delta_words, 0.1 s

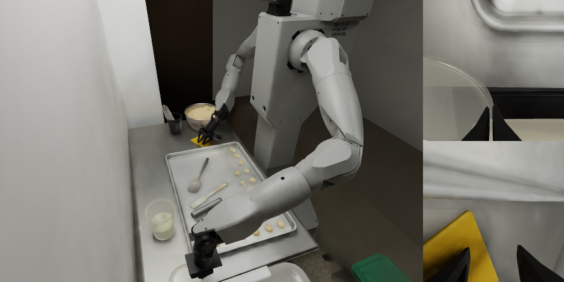R -62 855 1198, -56 75 -35, -64 -66 -40, 45. L -28 819 396, -3 100 -2, 95 4 31, 3. Camera 883, 0 58 82, 100 0 0

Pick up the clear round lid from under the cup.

L left 2 away 2 tipaway 0 close 3
